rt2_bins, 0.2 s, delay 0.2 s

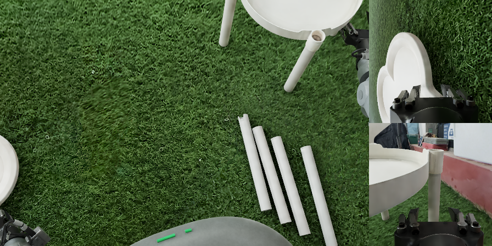R 628 -613 199, 90 -29 -34, -31 -95 0, 60. L 402 453 30, 70 36 -61, -55 -28 -79, 40. Camera 119 8 1248, 30 -8 -95, -26 -96 0

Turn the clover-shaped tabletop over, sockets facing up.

0 128 128 128 128 128 128 98 130 130 128 128 128 128 149
